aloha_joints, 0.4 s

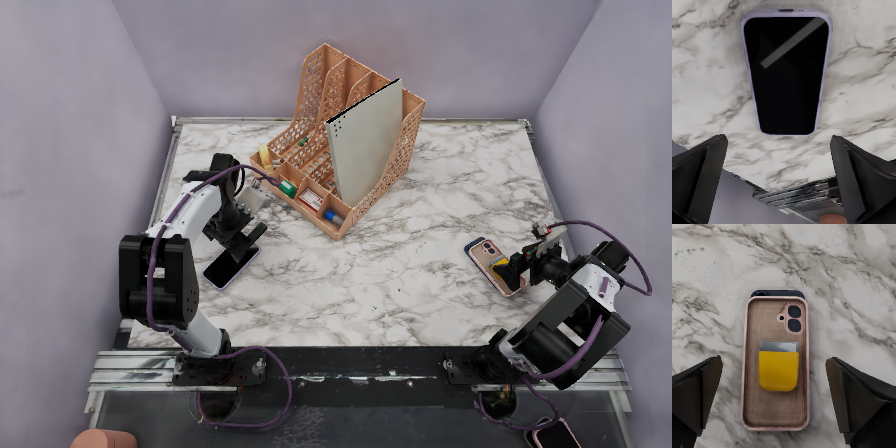R joints -49 71 34 -36 -60 -72, 236 -376 94, 75 46 -48, 53 -85 1, 85. L joints -4 92 65 -57 0 35, 273 310 88, 10 0 -99, -62 -78 -7, 84. Camera -168 52 958, 50 -1 -87, 0 -100 1
[-0.072, 1.606, 1.136, -0.987, -0.008, 0.608, 0.99, -0.858, 1.240, 0.591, -0.626, -1.052, -1.256, 1.00]

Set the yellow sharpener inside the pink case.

done
